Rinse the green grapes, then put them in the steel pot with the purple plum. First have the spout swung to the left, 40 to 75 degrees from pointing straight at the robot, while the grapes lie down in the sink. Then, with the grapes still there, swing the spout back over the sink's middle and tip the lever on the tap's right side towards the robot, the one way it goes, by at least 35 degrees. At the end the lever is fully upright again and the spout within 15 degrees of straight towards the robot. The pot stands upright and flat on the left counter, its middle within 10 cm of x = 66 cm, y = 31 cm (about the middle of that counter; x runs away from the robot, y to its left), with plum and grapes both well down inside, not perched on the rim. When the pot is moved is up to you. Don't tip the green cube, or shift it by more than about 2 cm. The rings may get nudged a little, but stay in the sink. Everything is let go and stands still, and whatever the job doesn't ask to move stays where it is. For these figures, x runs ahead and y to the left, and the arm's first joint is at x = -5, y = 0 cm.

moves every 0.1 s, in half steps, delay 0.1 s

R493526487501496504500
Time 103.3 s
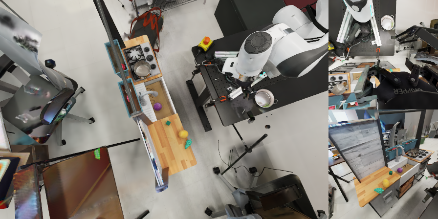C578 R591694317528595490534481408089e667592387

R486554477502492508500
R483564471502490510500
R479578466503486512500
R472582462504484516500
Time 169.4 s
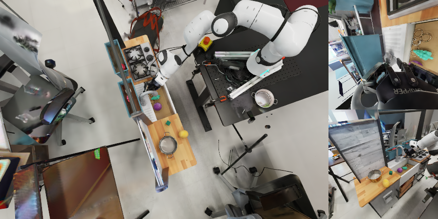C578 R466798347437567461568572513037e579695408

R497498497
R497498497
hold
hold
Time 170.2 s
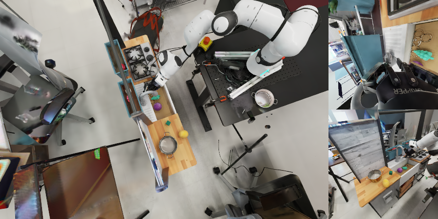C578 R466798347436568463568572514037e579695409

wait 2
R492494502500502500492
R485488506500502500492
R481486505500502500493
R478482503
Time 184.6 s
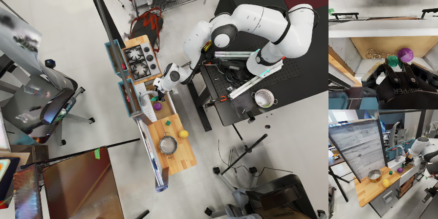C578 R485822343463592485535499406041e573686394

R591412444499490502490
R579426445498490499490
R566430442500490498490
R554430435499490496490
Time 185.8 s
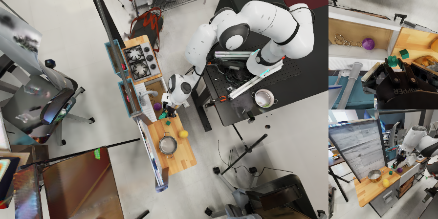C578 R501801305468591472553492415041e571666380

R530442429502480493490
R530444431504482493490
R527456458507488494490
R528460456505486495490
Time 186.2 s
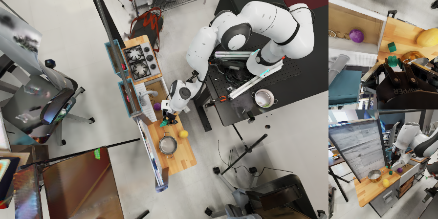C578 R503795291473590467560489420041e571665377

R527464450504486493490
R525464436504484493490
R523470451504488493490
R519478444502486493490
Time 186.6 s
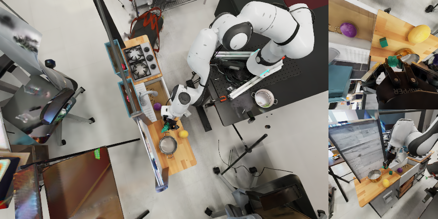C578 R505791281477591466564488424041e571665376

R513486437503484495490
R511488421502482493490e501526469
R511496411502482493490
R511502403502482493490
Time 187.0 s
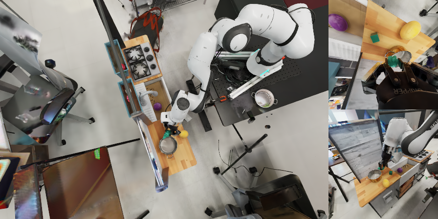C578 R507789271482592464570486430041e571668373

R510506401503482495490
R508522407501482496490
R506536416501484496490
R504540431501486496490
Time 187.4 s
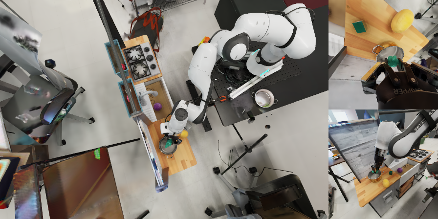C578 R510791257488592462575484436041e573675364

R499548455501490496490e521558445
R495546472501494498490e520546454
R491530488
R486522495
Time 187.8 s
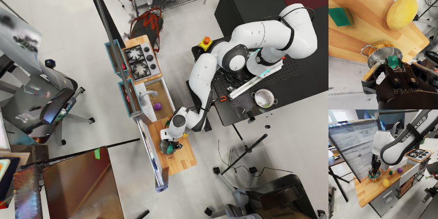C578 R512800250493592461578481440041e575685357

R487514497
R487512499
R491510498
R493508496e508496475
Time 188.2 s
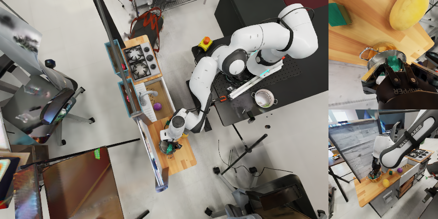C578 R511805249493592461578481440041e577689355

R493506496e510494473
R492502494
R492500492503498505490
R495498495
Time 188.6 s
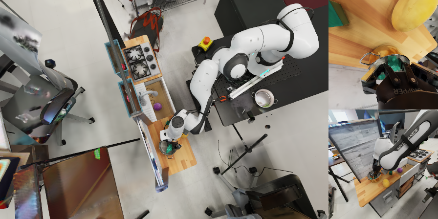C578 R511808249493592461578481440041e578691352

R496496499
R496496501
R496496501502498501514
R498496500502498501512
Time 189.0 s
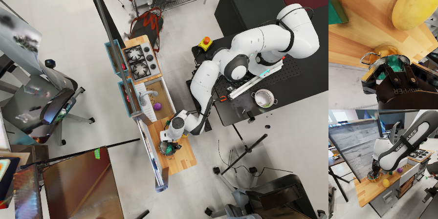C578 R511808249492592462578482440041e579691351

R498494500502498501512
R498494500502498500505
R498492500
R498492500
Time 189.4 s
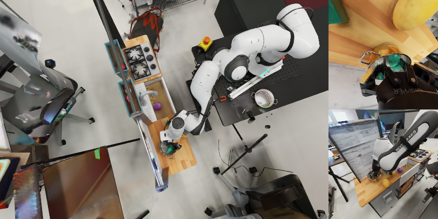C578 R511808249492592462579483441053e579691351

R500494500
R502494501
R502496501
R502496501
R502496501
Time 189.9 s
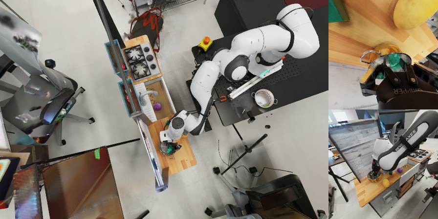C578 R510808249492592462579483441052e579691351

R502494500
R502494500
R502496500
hold
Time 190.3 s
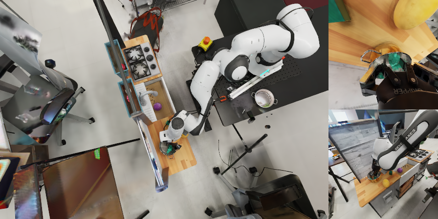C578 R510808249492592463579483441052e579691351

hold
hold
hold
hold
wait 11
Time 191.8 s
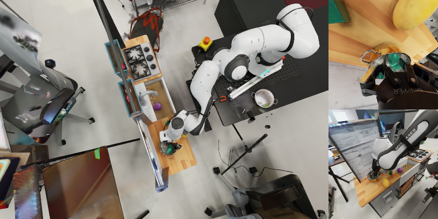C578 R511808249492592462579482441052e579690351

R502460493499498502500
R503420487499496504500
R507398488501496504500
R513390495
R516414533502506501500
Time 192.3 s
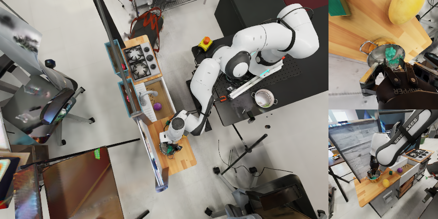C578 R511798246492592461580482443052e577684352

R515442570502514500500
R511466586502516500500e483406547
R500492601500520502500e488424544
R492508601499524502500
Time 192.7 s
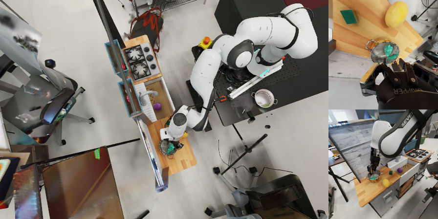C578 R512789252492592461578482440052e574672358

R487514598497528503500
R490510575497524503500
R487508571497524503513
R485506572495524503513
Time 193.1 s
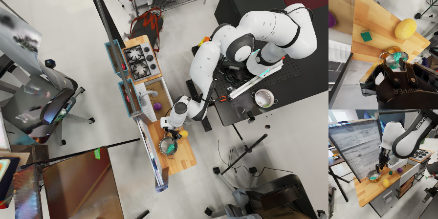C578 R510793267487591462571481432053e573667364

R480508577495526505511
R486502559495520505500
R486506561495520505509
R487506563495522505509
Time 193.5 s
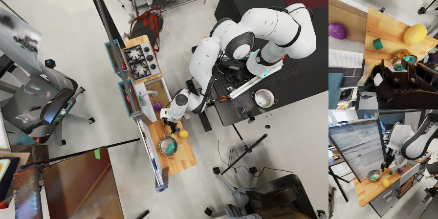C578 R507796279482591462563481425066e572665367

R485510572495524505508
R488506552497518505500
R488508552495518505510
R488508552495518503510
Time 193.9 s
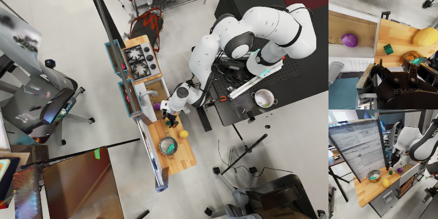C578 R504799291477590462555480419075e572664369

R487514563495522503508
R491508546495516503500
R489512546495518503505
R489516548495520503505
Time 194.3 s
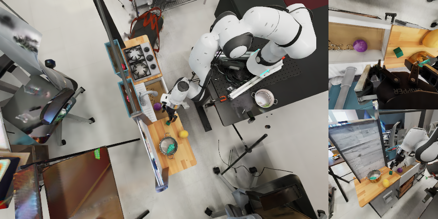C578 R502802302473589464547479414084e572664371

R487524557493522504505
R491518537495516505500
R491524537493516506500
R487532538493518504500
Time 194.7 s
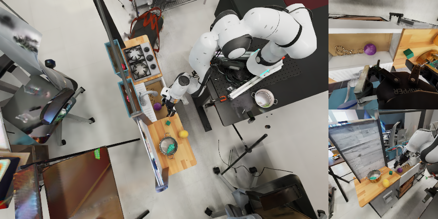C578 R500805313469589466539479410089e572665371

R484542545491522504500
R488536528493516504500
R486538526493514506500
R482536521491514506500
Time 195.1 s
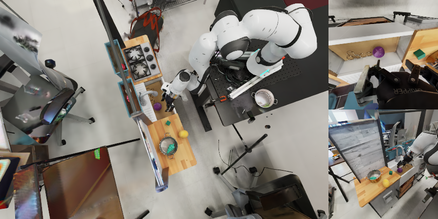C578 R499809323465588468530478407089e571667372

R478534518491514506500e499546504
R477532514491512506500
R477528508494508508500
R480520495494504508500
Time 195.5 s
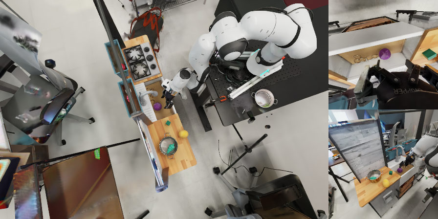C578 R498813330463588470523477405089e571670373

R482518492494502508500
R482516492494502508500
R480516495494502508500
R478516495494502508500
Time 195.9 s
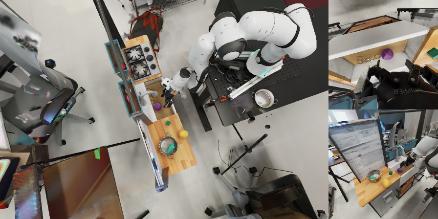C578 R497814333461587471520477405089e571672374

R478516495496502507500
R480516495496502507500
R483514490496500507500
R484514485496498507500
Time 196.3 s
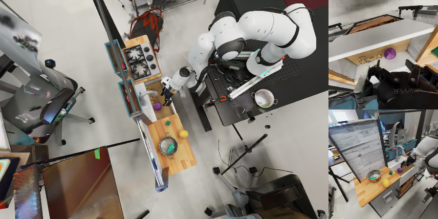C578 R496815335461587471517476404089e571673375

R485512481496498507500
R487510481496498507500
R486510479496498507500
R488510478496496507500
